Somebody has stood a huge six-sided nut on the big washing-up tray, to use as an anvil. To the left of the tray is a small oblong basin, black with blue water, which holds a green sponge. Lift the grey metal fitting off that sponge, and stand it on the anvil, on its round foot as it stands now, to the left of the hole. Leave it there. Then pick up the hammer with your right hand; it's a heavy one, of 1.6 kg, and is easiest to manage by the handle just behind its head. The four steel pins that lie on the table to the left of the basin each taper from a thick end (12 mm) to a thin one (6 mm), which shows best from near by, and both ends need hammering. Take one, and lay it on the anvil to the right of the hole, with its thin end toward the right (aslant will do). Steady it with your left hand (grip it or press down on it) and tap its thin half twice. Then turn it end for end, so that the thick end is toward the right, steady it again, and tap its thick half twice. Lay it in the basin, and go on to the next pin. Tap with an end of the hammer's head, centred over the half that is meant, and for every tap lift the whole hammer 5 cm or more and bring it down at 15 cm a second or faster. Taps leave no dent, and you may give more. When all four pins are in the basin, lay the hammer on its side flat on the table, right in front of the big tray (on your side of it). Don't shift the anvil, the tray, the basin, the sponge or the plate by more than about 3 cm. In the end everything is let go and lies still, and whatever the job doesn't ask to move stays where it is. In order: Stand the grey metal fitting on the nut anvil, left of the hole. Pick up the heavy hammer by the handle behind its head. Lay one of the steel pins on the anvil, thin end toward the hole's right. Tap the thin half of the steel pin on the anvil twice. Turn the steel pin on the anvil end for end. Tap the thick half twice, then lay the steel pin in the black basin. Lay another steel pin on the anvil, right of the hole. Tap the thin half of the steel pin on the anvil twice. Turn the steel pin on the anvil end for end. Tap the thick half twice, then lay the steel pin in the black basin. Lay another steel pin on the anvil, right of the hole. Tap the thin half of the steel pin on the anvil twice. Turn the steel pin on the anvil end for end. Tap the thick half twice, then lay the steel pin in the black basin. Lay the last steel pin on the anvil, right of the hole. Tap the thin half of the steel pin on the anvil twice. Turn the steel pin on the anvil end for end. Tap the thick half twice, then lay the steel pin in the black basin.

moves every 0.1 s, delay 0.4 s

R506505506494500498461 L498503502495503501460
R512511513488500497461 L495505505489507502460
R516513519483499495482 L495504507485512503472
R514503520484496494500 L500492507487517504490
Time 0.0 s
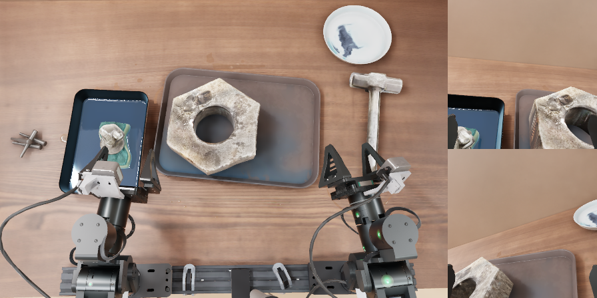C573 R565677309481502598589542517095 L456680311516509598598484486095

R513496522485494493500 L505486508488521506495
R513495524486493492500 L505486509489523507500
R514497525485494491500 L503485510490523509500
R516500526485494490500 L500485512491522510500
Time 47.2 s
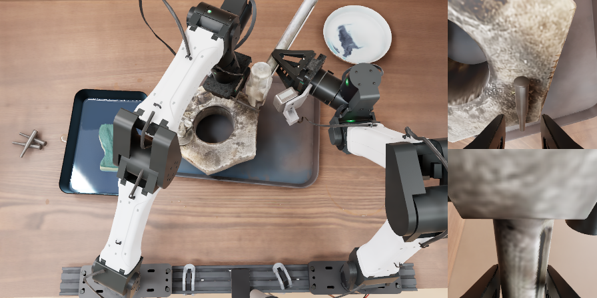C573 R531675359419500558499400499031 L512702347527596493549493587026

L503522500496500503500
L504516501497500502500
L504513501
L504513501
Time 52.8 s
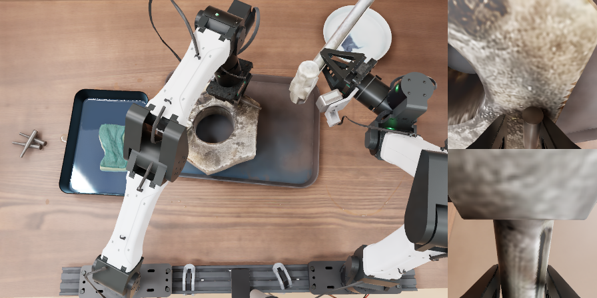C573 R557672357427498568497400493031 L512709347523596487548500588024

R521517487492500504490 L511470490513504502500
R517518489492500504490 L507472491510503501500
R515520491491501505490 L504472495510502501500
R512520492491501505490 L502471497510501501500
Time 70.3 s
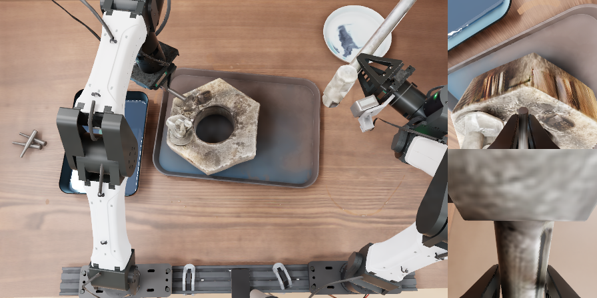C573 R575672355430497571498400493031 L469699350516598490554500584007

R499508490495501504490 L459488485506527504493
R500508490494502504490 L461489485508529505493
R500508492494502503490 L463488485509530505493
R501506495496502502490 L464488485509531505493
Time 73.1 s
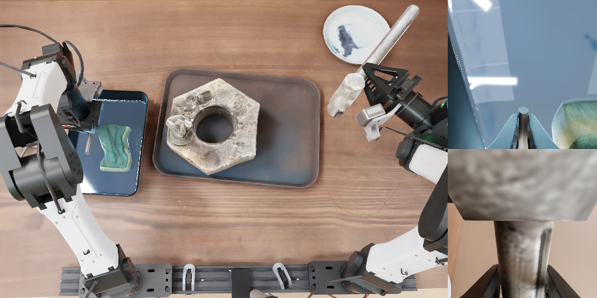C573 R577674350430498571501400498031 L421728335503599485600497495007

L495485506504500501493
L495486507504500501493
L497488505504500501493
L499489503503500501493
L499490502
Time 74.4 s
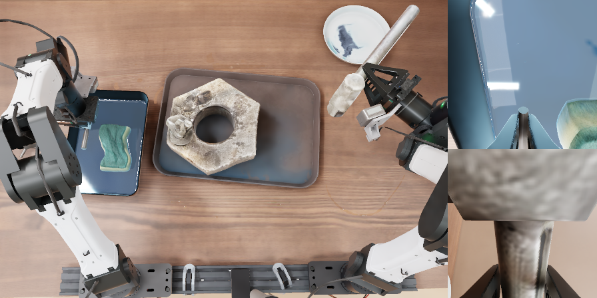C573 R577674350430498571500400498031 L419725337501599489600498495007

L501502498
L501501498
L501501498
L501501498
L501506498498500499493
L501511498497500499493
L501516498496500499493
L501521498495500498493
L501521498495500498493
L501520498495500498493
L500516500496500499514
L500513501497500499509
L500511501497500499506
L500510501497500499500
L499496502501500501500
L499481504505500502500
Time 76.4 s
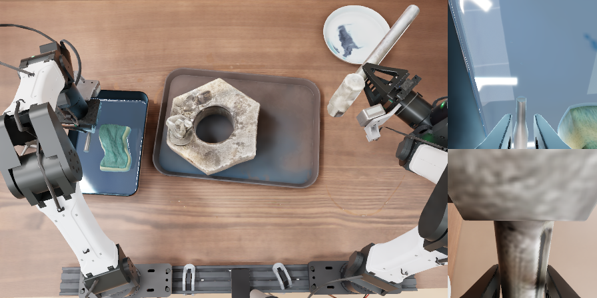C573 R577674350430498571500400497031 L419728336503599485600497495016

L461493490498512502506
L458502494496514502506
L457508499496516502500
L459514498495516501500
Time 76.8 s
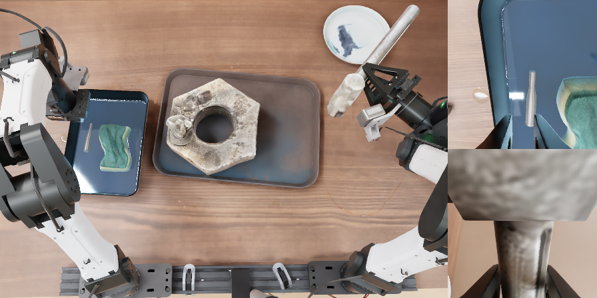C573 R577674350430498571500400497031 L416712337498600499600502493016

L471514498495513501500
L475512499496512501500
L477511500497511501500
L476511501497510501500
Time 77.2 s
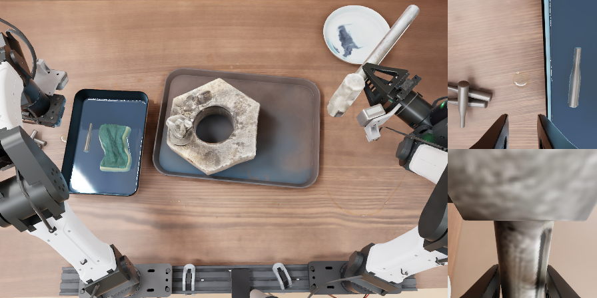C573 R577674350430498571500400497031 L403711334497600496598503483021

L478512499497508501500
L482511500497507501500
L484510501498506501500
L485509502498505501500
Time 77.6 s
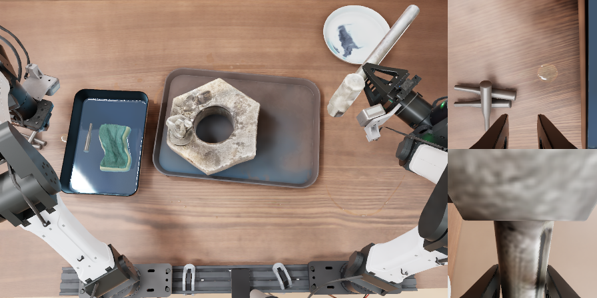C573 R577674350430498571500400497031 L395714333496600494596502472021

L486509502498505501500
L487509502498504501500
L487509501498504501500
L488509501498503501500
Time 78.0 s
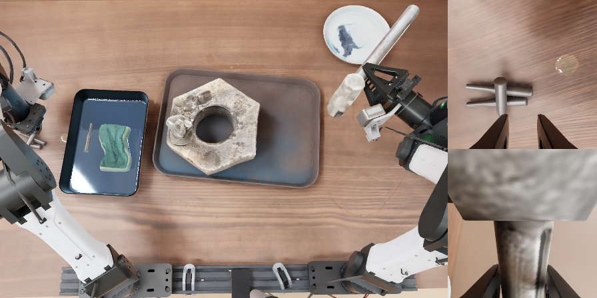C573 R577674350430498571500400497031 L391715332495600492594502466021

L490508502
L493507503
L494507503
L495506503
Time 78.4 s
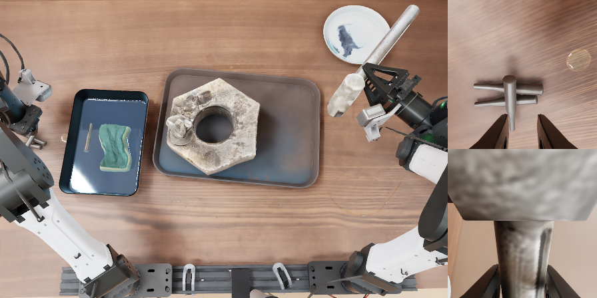C573 R577674350430498571500400497031 L388716332494599491593503463021

L495507503
L496506501
L497503500
hold
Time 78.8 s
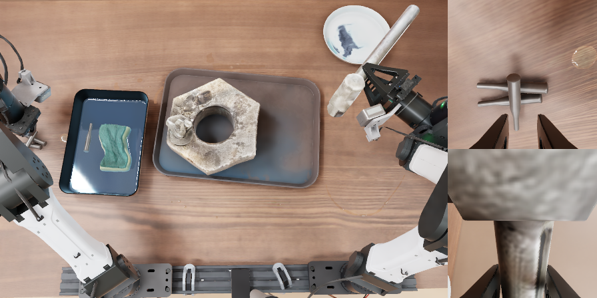C573 R577674350430498571500400497031 L387717332493599490592503462021

hold
hold
hold
hold
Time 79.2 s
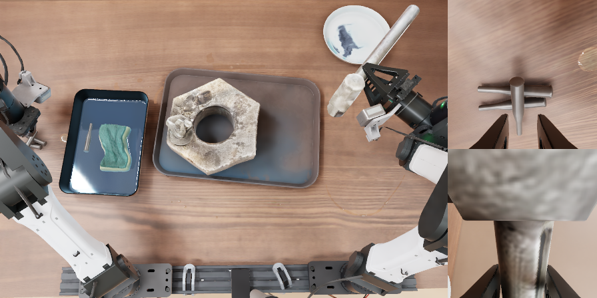C573 R577674350430498571500400497031 L386718332493599489592502461021

L500504501495500501500
L499508501491499502500
L498511501488499503500
L499511501488498504500
L500508504489498505500
L499507504489498505500
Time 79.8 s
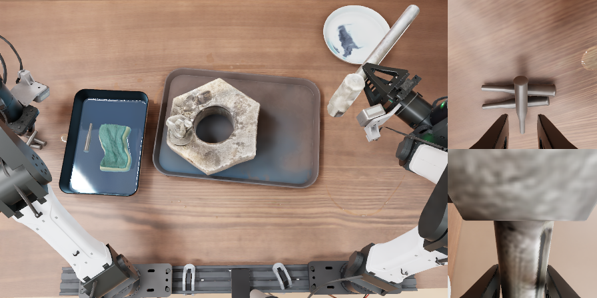C573 R577674350430498571500400497031 L385718332493599487592502461021

L499506503491497505500
L499504502495498504500
L501501502498498503500
L502498502
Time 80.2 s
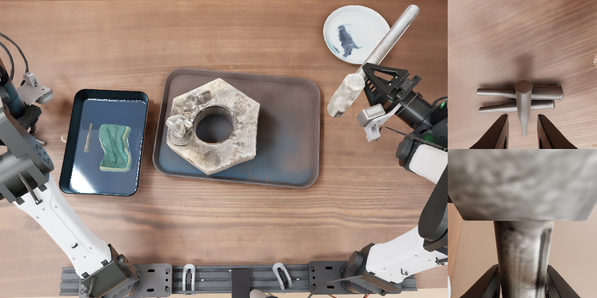C573 R577674350430498571500400497031 L384722331492596475592498462021

L503499502
L504500501
L503500501
L502500501
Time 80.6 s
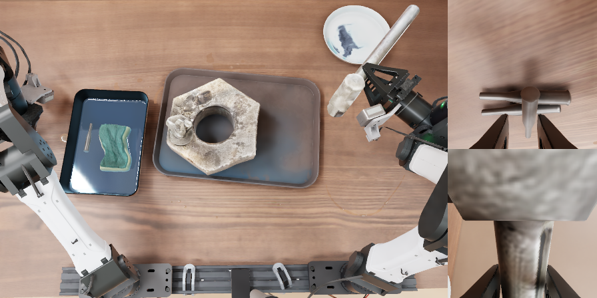C573 R577674350430498571500400497031 L383723331489594468593498463021

hold
hold
hold
L501504500
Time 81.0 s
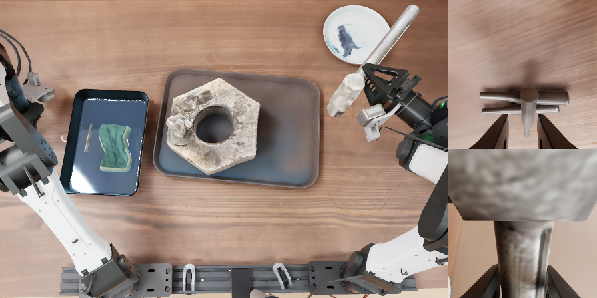C573 R577674350430498571500400497031 L383723332488594468593499464021

L502507499499500499500
L503509498
L503512498498500499500
L503512498498500498500
L503512498498500498500
L501509498
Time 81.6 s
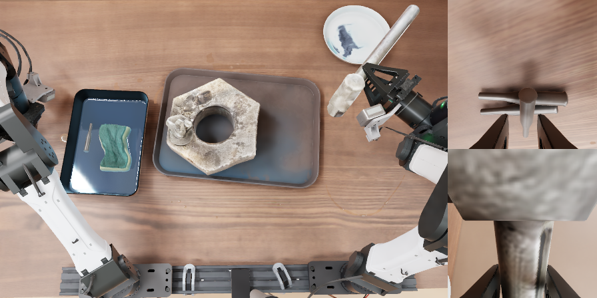C573 R577674350430498571500400497031 L384724332489594467593499464021

L501504500
hold
hold
hold
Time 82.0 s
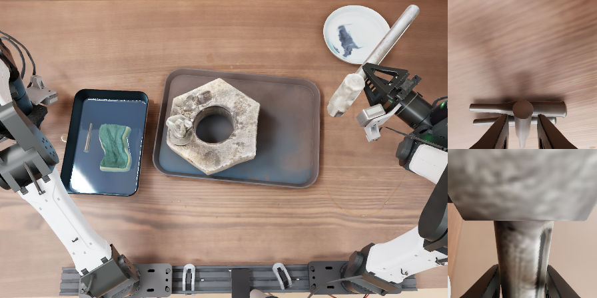C573 R577674350430498571500400497031 L384727331490593465593497464022

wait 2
L501501499
L501501499
L501501499
L501501499
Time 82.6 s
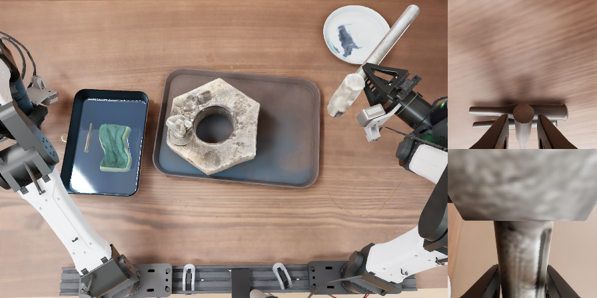C573 R577674350430498571500400497031 L384727331490593465593497464022

L501501498
L501501498
hold
hold
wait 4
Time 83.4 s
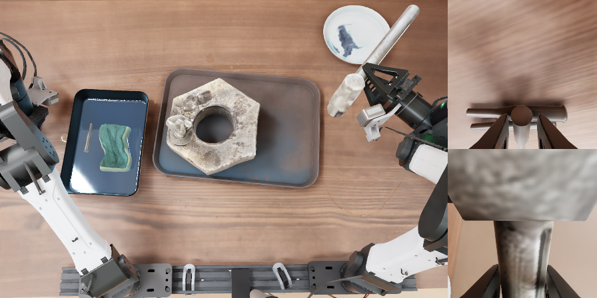C573 R577674350430498571500400497031 L384727331490593465593496464022

hold
L499499501500500500478
L499499501500500500478
L499499501500500500488
L499499501500501501488
L499499502500501501488
hold
L499499501
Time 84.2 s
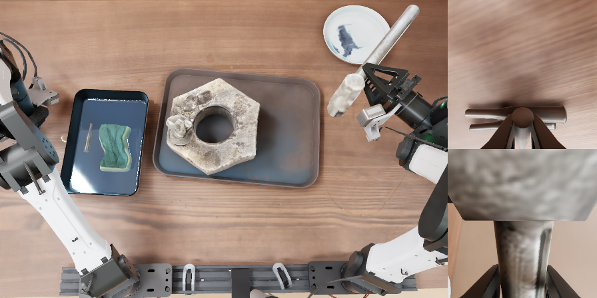C573 R577674350430498571500400497031 L384728331490593465593496464012

L499499502
L499499502
L499499502
L499499502
L499499502
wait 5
L500490499502500501490
L500478499504500503490
L510467501505494503490
L520457503506489503490
L522456505506488503490
L526457510508483503490
L529458512509479502490
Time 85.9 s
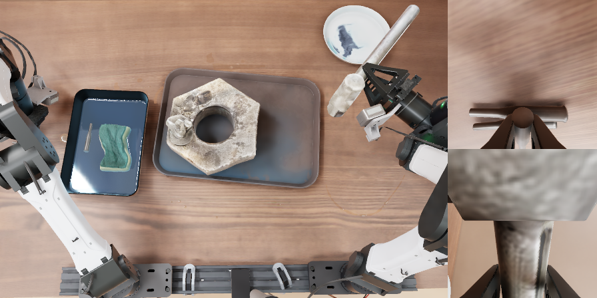C573 R577674350430498571500400497031 L384727332490593465593497464012

L527462512509480502490
L530460514512478503490
L532458514513477503490
L530460511513478503490
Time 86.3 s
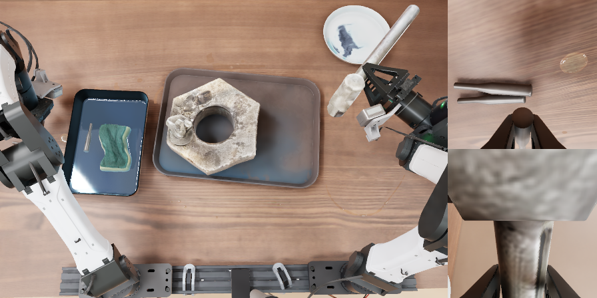C573 R577674350430498571500400497031 L392719332492593463596497472012

L532460511513477502490
L534460509513476501490
L532465505511478500490
L534466505511478500490
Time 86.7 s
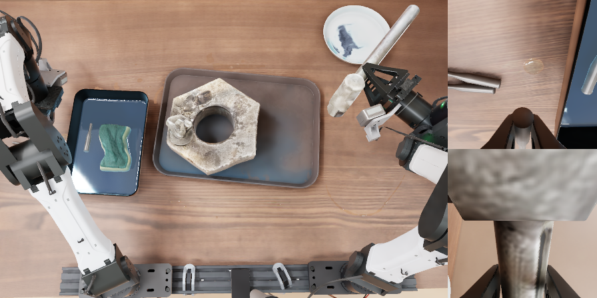C573 R577674350430498571500400497031 L401712335496594467599500489012

L537467503511477499490
L541470503509475498490
L543471503508474496490
L544475504507474496490
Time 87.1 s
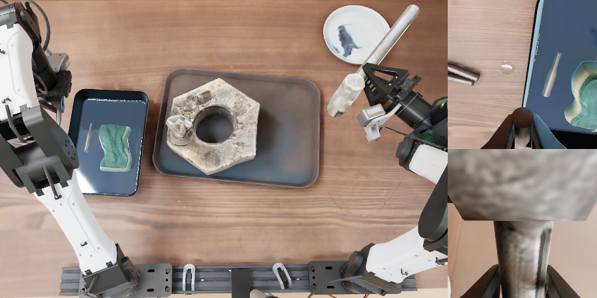C573 R577674350430498571500400497031 L409704339498597476600503505012

L544477504506473495490
L545479504505473496490
L545480504504473496490
L545481504504473496490
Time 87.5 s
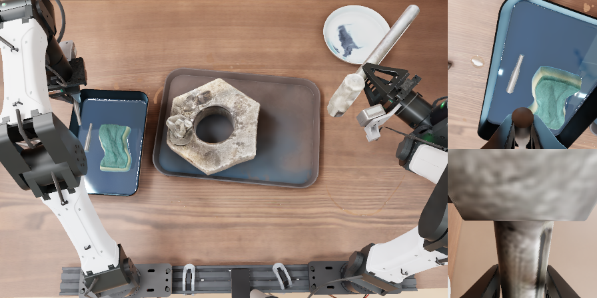C573 R577674350430498571500400497031 L420697343502599484597502524012

L544481505504473496490
L543482506504473497490
L543482507504474497490
L543482508504475497490
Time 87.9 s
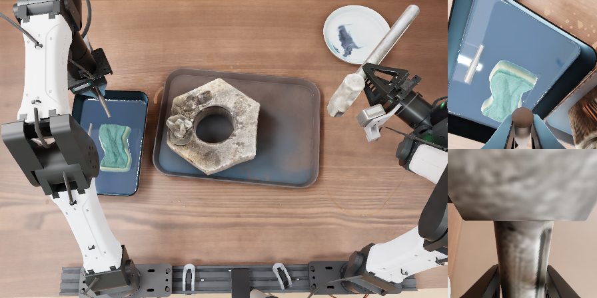C573 R577674350430498571500400497031 L434696345507599487590499544012

L543484508504476496490
R493499502500499500490 L542487507503478495490
R486499503500498500490 L542490506501479494490
R475498505500497500490 L543492506499481493490
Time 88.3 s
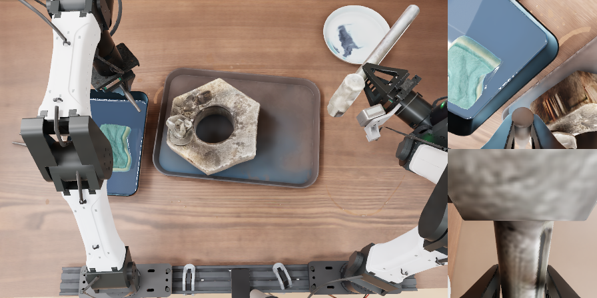C573 R577674350430498571500400497031 L448695347511599488579499561012

R464498507500496500490 L544496505497483492490
R458497507500495500490 L545503502495486491490
R458495508501495500490 L544505499494487491490
R460494509501497499490 L544504498496489492490
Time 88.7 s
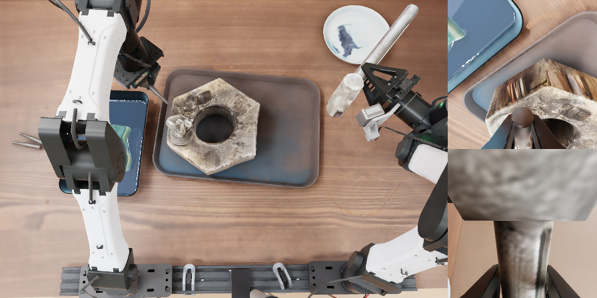C573 R576674350429498571500400497031 L462693349514599493567496574012

R462492511502498499490 L544503499497490492490
R462490513503498499490 L545505498498491493490
R462486514505497499490 L544508496497492494490
R461485515505497499490 L543510493497493496490
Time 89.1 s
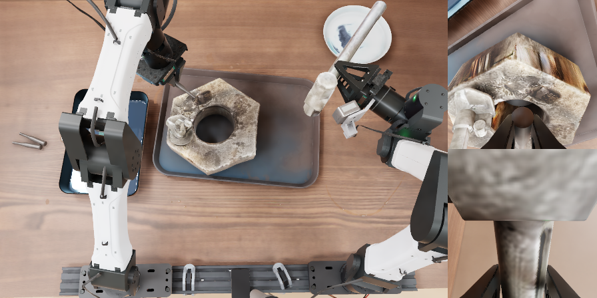C573 R561675352424499565501400500031 L478693351522597493558493581012

R463484517506497499490 L539514491495494497490
R475485517506498499490 L526514491495495498490
R479489516505499500490 L521515491494495499490
R481493517504500500490 L518513492495495499490
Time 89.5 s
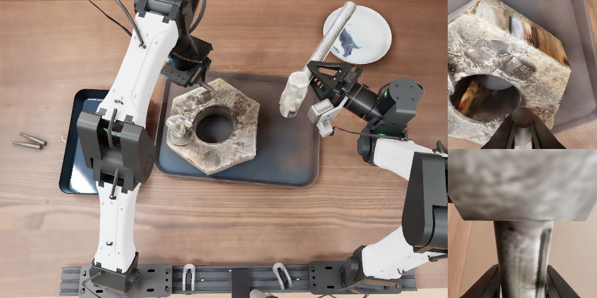C573 R547676353421501561501400503031 L493694351527596496554488584012

R480496517503500500490 L519513492495496499490
R480496516503499500490 L518512492495496499490
R484495514504499500490 L513513493495496500490
R487493514504500500490 L508513495496496500490
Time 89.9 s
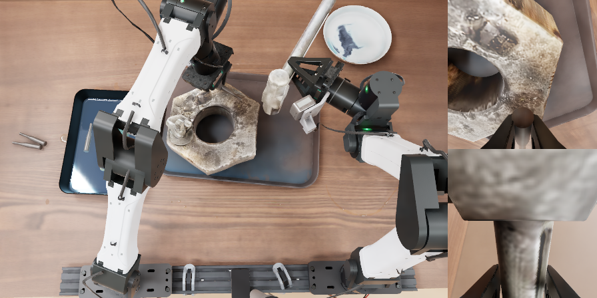C573 R539674354419500558500400501031 L502696350528596496553488584012

R489493514505500500490 L506512496496497500490
R490492514505500500490 L504513495496497500490
R490492513505500500490 L504515495495498501490
R489491513505499500490 L504515494495498501490
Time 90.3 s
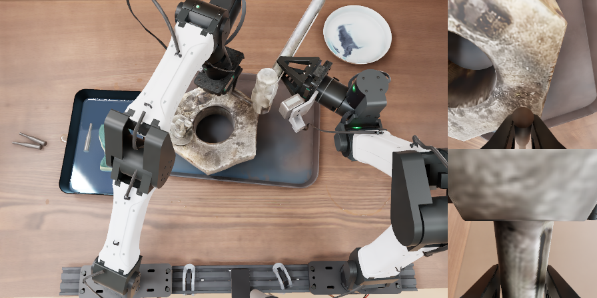C573 R533676355418501558500400502031 L508699349528596495551490585012

R490490512506499500490 L503513494495498501490
R492490512506499500490 L502508495496497500490
R493490511505499500490 L500504496497497500490
R494490511505498500490 L500504497497498500490
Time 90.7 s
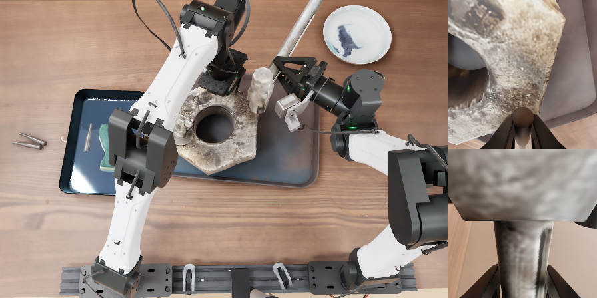C573 R532676356419502559500400503031 L510701349528596494551490585012

R494489511505498500490 L500504497497498500490
R494489511506498500490 L500503497498498499490
R495490508505499500490 L501501498
R496493504503499500490 L500500497
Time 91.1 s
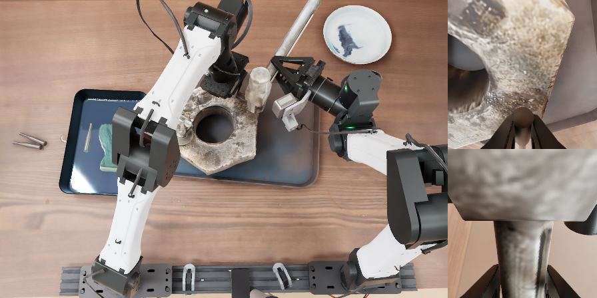C573 R531677356420502559500400503031 L510703348527596493551492586012

R498496502 L500500497
R499497501 L499500498
L499498499
L499496500
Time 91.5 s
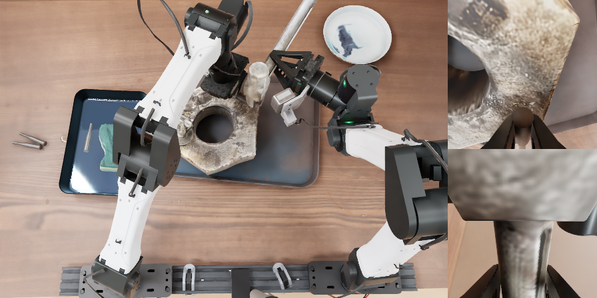C573 R530675358419500559499400500031 L511704348527596492550493586012

L499496500
L500496501
L500495501
L500494501
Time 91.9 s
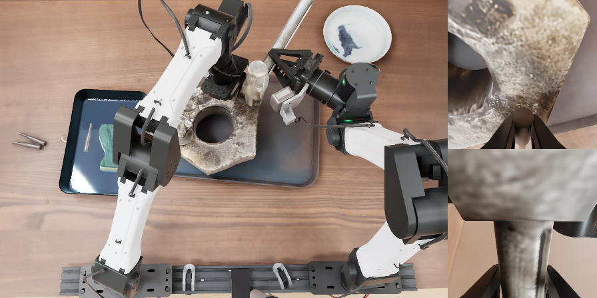C573 R529674359419500559499400499031 L511705347527596490549494587012

L500499501500500501490
L500505501499500501490
L500510502498500502490
L500515502497500502490
L500519502497500503490
L500524502496500503490
R500494500498500499490 L500524502496500503490
R499489501496500499490 L500523502496500503490
R500481500497500499490 L500519502497500503490
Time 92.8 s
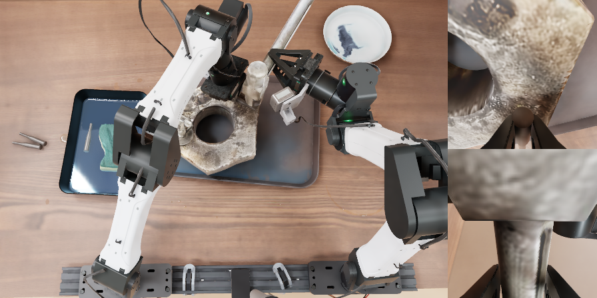C573 R529674359419500558499400499031 L511705347527596490549495587012

R500469497 L500516503498500502490
R500479496505500501490 L500517503498500502490
R500492495508500501490 L500517502497500503490
R500510494506499501490 L500517502497500503490
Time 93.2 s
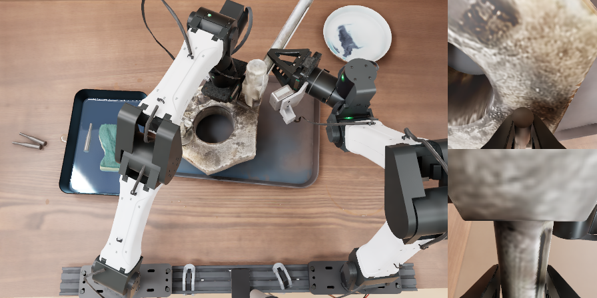C573 R529676359419503558499400504031 L510708347526596488550498587012

R500535493 L500517503498500502490
R500560493496499500490 L499517501498500502490
R501575492494500500490 L499516500498500502490
R502579490491501496490 L499515500498500502490
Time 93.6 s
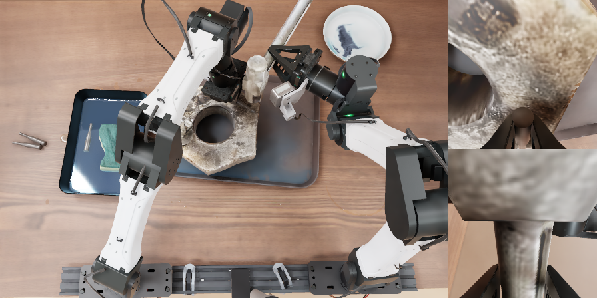C573 R529673361419501559499400500031 L511708347526596488549498587012

R502577490488502492490 L499511499
R503539490489503494490 L499511499
R502506489491502495490 L499510499
R502496488492502496490 L499510499
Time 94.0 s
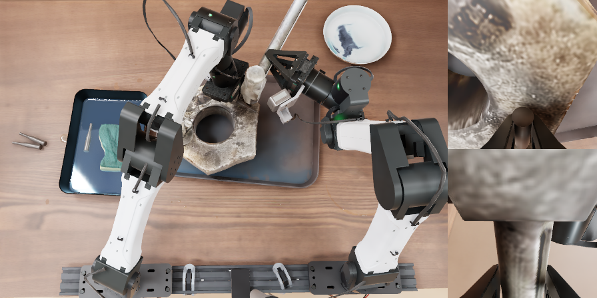C573 R528681361417493556500401489031 L511709347527595487549498587012

R502480487496501498490 L499510499
R501464486 L499510499
R501454487501500501490 L499510499
R501442488504500502490 L499510499
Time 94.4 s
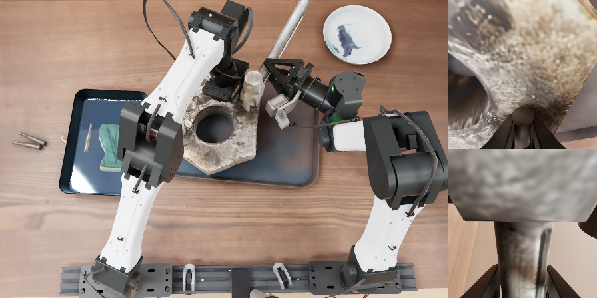C573 R528689362418500558499400498031 L511709347527595487549498587012

R500437489504499503490 L499509499
R500440491503499503490 L499509499
R499467493504499503490 L499510499
R499494493504499503490 L499510499
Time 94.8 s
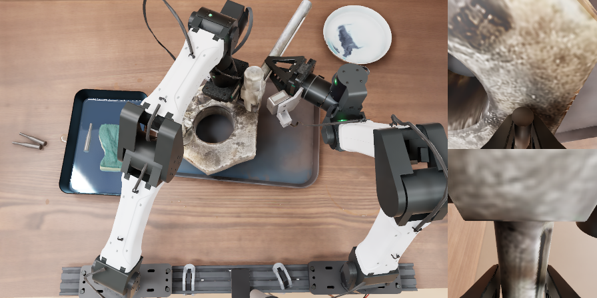C573 R529686361419507558496400507031 L511709347527595487549498587012

R500520493 L499510499
R499544493496499501490 L499510499
R500567492492499500490 L499510499
R502579491491500500490 L499511499
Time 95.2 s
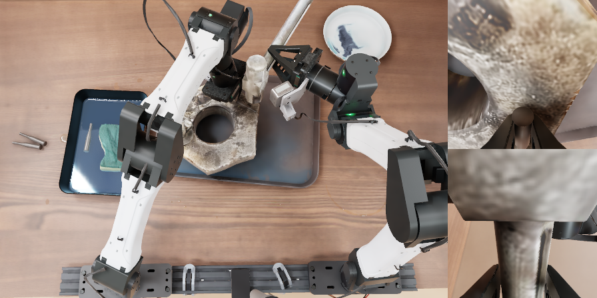C573 R529673361419503559498400502031 L511709347527595487549498587012

R502580490489501497490 L499511499
R502575490488502493490 L499511499
R503537490489503494490 L499511499
R502506488492502496490 L499511499
